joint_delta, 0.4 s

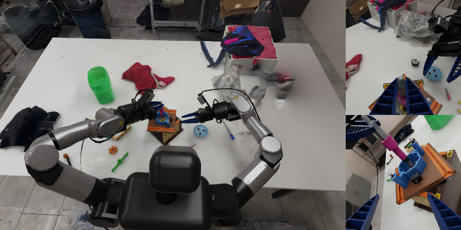R joints -82 -70 73 -73 10 -72 39, 416 -58 183, -10 96 -28, 76 -10 -64, 80. L joints 6 138 27 -126 -26 -5 -65, 438 59 278, 62 -66 -42, -73 -68 0, 12. Camera -130 -32 1051, 55 3 -83, 5 -100 0

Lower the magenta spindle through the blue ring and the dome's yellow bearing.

R500500500500500500500501 L510500500493497512503488
